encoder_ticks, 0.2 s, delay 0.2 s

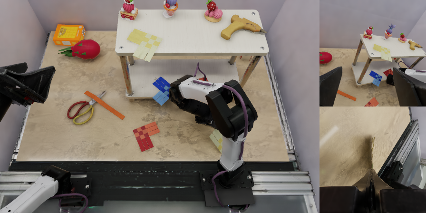R joints 30 108 64 -82 41 73, 198 -289 78, -7 -79 -61, -46 -52 72, 1. L joints -24 43 91 -42 -3 -19, 176 222 521, 93 -36 9, -37 -86 34, 86. Camera -159 -32 956, 46 -4 -89, -6 -100 1
2386,3274,2779,1113,2511,2879,1,1777,2536,3082,1568,2018,1827,86

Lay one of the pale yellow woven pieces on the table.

2384,3274,2763,1105,2509,2884,0,1777,2536,3082,1568,2018,1827,86
